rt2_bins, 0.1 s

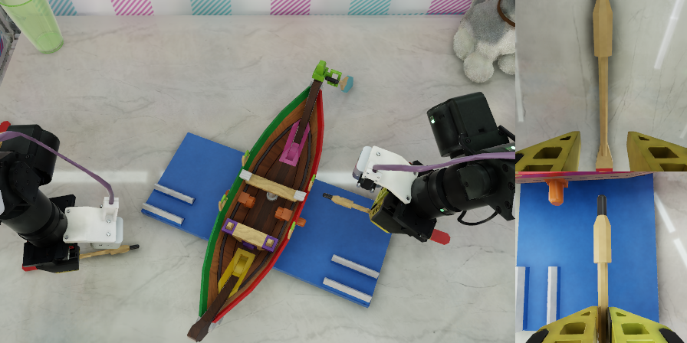R 264 -158 99, 14 48 -87, 92 -38 -6, 6. L 223 314 43, -2 0 -100, -99 -16 2, 30. Camera 12 2 714, 46 3 -89, 1 -100 -2

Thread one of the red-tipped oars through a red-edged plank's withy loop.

0 128 128 128 128 128 128 255 128 128 128 128 128 128 173
